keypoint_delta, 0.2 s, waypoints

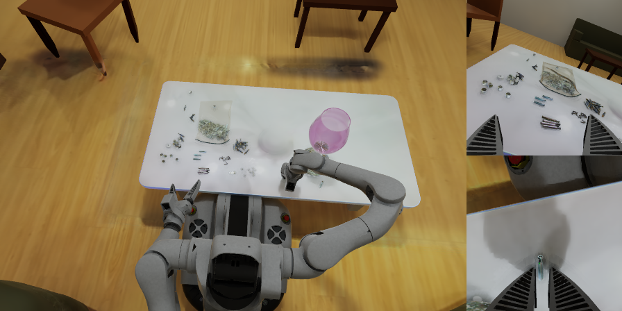R 287 1316 576, 5 97 23, -97 -1 26, 18. L -202 1201 492, 10 39 92, 94 -33 3, 119. Camera 1333, 1 88 47, 100 -1 0

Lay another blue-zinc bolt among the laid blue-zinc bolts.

R500501500496500501504500498 L500500500496501500504499500
